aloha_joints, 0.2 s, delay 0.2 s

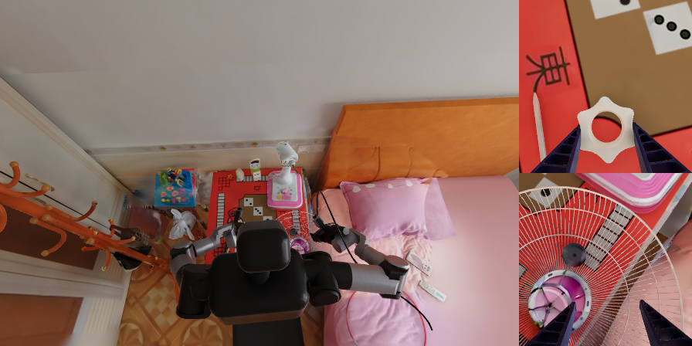R joints 16 -81 21 -116 -63 21 -96, 279 -345 166, 48 31 -82, 53 -85 0, 64. L joints -38 33 -69 -84 10 49 26, 399 94 45, 52 -15 -84, -28 -96 -1, 50. Camera -95 -12 1511, 51 -3 -86, -9 -100 -2
[-0.670, 0.577, -1.208, -1.459, 0.179, 0.861, 0.448, 0.48, 0.284, -1.419, 0.367, -2.022, -1.099, 0.366, -1.675, 0.61]

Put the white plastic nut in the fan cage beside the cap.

[-0.737, 0.587, -1.274, -1.694, 0.235, 0.951, 0.607, 0.08, 0.284, -1.419, 0.367, -2.022, -1.099, 0.366, -1.675, 0.62]
